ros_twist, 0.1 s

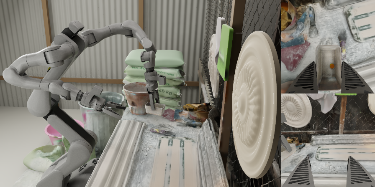R 343 -258 217, 94 -1 -35, -1 -100 -1, 118. L 518 24 148, 16 -6 -99, -30 -95 1, 81. Camera 608 -1699 865, -10 93 -34, 99 11 0

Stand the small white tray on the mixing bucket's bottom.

right_twist: {linear: {x: 0.000, y: 0.000, z: 0.000}, angular: {x: 0.00, y: 0.00, z: 0.00}}
right_gripper: {position: 0.118}
left_twist: {linear: {x: -0.004, y: 0.025, z: 0.058}, angular: {x: 0.02, y: -0.02, z: -0.06}}
left_gripper: {position: 0.041}
